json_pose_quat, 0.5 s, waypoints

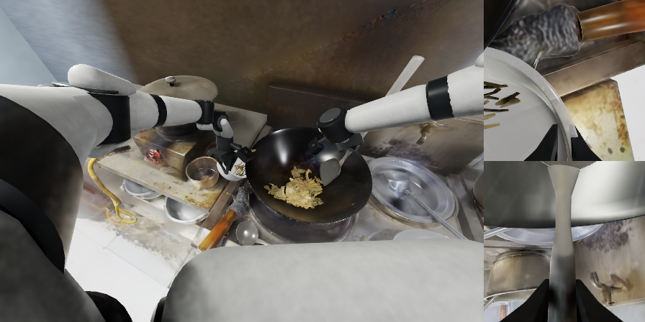R 493 -308 268, 11 -65 -75, 99 0 14, 16. L 485 111 181, -34 1 -94, -70 67 26, 7. Base. Camera 65 55 678, 68 0 -73, -3 -100 -3
{"right": {"position": [0.493, -0.308, 0.268], "rotation": [0.291, 0.677, 0.646, -0.200], "gripper": 0.016}, "left": {"position": [0.485, 0.111, 0.181], "rotation": [0.155, 0.402, -0.899, -0.078], "gripper": 0.007}, "base": [0.000, 0.000, 0.000]}

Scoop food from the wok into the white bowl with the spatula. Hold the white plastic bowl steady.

{"right": {"position": [0.507, -0.285, 0.252], "rotation": [0.283, 0.657, 0.678, -0.168], "gripper": 0.000}, "left": {"position": [0.486, 0.111, 0.181], "rotation": [0.154, 0.406, -0.898, -0.076], "gripper": 0.000}, "base": [0.000, 0.000, 0.001]}
